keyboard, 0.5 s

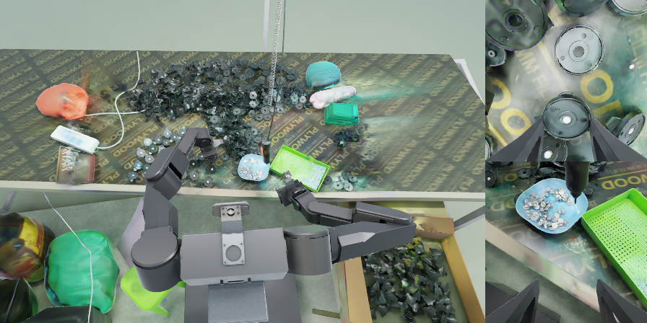R 149 1154 523, -36 67 65, 87 -1 49, 54. L -174 1245 734, 10 99 3, 30 0 -95, 41. Camera 1278, -2 87 49, 100 2 0

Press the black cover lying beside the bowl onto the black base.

L> d1 f9 s1 x11
